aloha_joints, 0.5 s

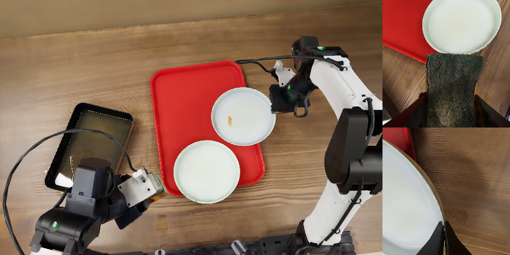R joints -6 117 87 -63 -13 -7, 371 -249 71, -4 23 -97, 1 -97 -23, 3. L joints -19 48 36 -52 22 40, 163 124 146, 26 -50 -83, -89 -46 0, 45. Camera 66 12 861, 33 -2 -94, -10 -99 -1
[-0.329, 0.840, 0.629, -0.905, 0.391, 0.701, 0.48, -0.107, 2.044, 1.516, -1.103, -0.221, -0.122, 0.03]

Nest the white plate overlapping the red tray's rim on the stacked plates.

[-0.329, 0.840, 0.629, -0.905, 0.391, 0.701, 0.44, -0.009, 1.823, 1.377, -1.181, -0.291, -0.021, 0.00]
